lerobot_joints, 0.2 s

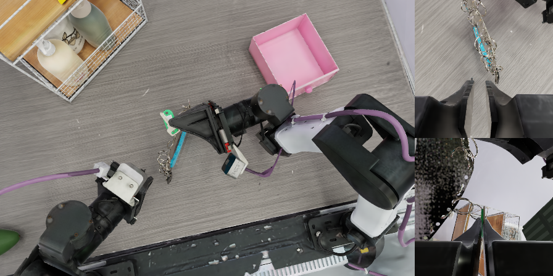R joints 31 118 42 84 -71 -110, 286 38 180, -20 98 5, -45 -14 88, 4. L joints -36 42 25 -11 10 5, 202 124 145, 58 -65 -48, -74 -67 1, 14. Camera 141 5 764, 18 -4 -98, -22 -98 0
{"right_j1.pos": 30.7, "right_j2.pos": 117.7, "right_j3.pos": 42.3, "right_j4.pos": 83.8, "right_j5.pos": -70.7, "right_j6.pos": -110.0, "right_grip.pos": 5, "left_j1.pos": -36.2, "left_j2.pos": 42.4, "left_j3.pos": 24.5, "left_j4.pos": -11.3, "left_j5.pos": 10.3, "left_j6.pos": 5.1, "left_grip.pos": 16}

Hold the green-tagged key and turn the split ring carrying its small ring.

{"right_j1.pos": 29.7, "right_j2.pos": 119.8, "right_j3.pos": 44.5, "right_j4.pos": 87.1, "right_j5.pos": -72.7, "right_j6.pos": -109.9, "right_grip.pos": 0, "left_j1.pos": -36.2, "left_j2.pos": 42.4, "left_j3.pos": 24.5, "left_j4.pos": -11.3, "left_j5.pos": 10.3, "left_j6.pos": 5.1, "left_grip.pos": 16}
